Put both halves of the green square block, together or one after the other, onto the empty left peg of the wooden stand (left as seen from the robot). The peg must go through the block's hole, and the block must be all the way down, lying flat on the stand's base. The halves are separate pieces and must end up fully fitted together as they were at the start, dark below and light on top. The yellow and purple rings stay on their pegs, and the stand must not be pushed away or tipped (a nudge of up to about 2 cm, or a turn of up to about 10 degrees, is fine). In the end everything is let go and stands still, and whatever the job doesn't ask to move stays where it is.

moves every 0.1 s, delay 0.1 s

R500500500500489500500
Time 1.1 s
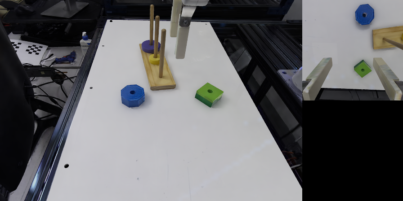C546 R512551337499600498496502600078e621436358

R500500500500479500500
R500500500500465501500
R500500500500455501500
R500500500500452501500
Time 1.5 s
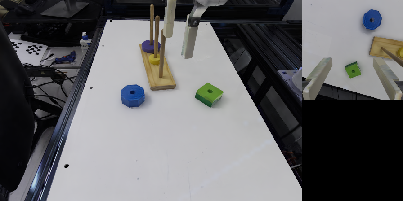C546 R512551337499600498449501586078e620436358

R500500500500451501500
R499500500500451501500
R499499501500452501500
R499500501500452501500
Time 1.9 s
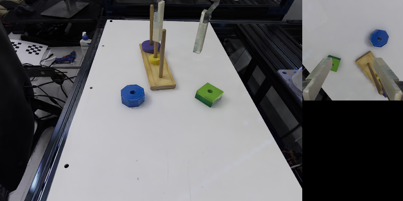C546 R512551337499600498404500530078e620436358

R500500500500451501500
R500500500500451501500
R500500500500452501500
R500500500500452501500
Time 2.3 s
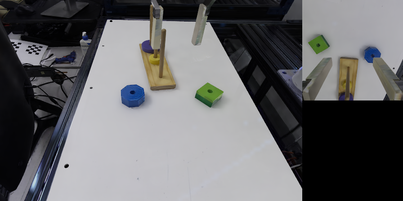C546 R512551337499600498410499457078e620436358

R500500500500452501500
R500500500500458501500
R500499501500464501500
R507503502499475498500
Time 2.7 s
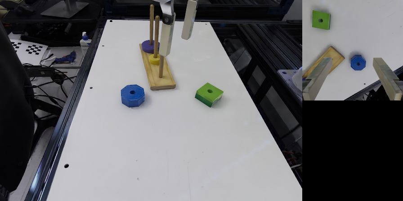C546 R512551337499600498453498412078e620436358

R514507504498484496500
R519512505498485495500
R519513504498484495500
R519515504498484494500
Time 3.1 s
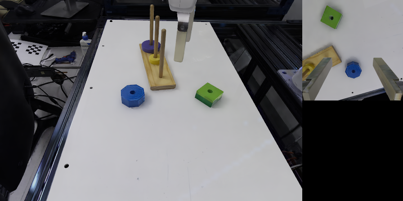C546 R518556339507600497476499403078e620436359

R517515504498483494500
R516518503499483494500
R516518503500483494500
R515518504501483494500
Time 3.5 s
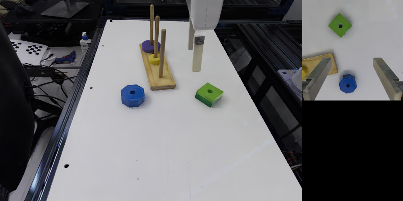C546 R526563341516599499501498400078e617437358

R514518504501484494500
R514519504501484494500
R513519503502483494500
R513519504502483494500
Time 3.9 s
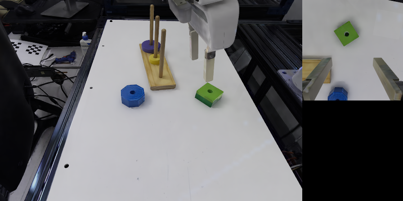C546 R532571342525597505525499403078e613438358

R512519504503483495500
R512520505503483495500
R512520504503483495500
R511521504503484495500
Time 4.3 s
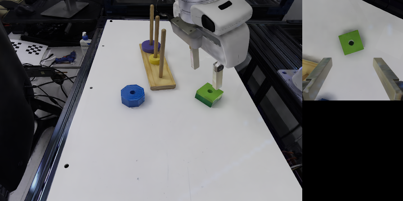C546 R537579344530594516549499413078e608440356

R508519505503485496500
R505512503502490498500
R504509502502492499500
R504508503502492498500
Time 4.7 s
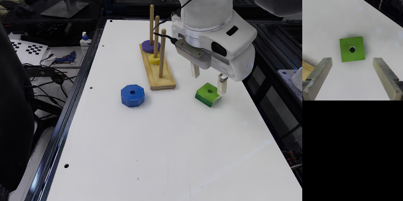C546 R540585346531592524563500422078e604442355

R505510503502492498500
R501507501501495499500
R500505502
R502505501
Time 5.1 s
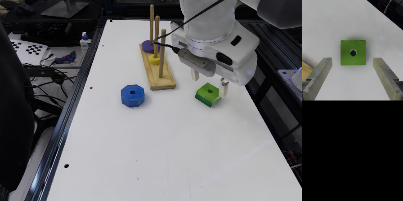C546 R541588347531591528568500427078e602443355

R503507502501498500500
R502507502
R501506502
R500503500
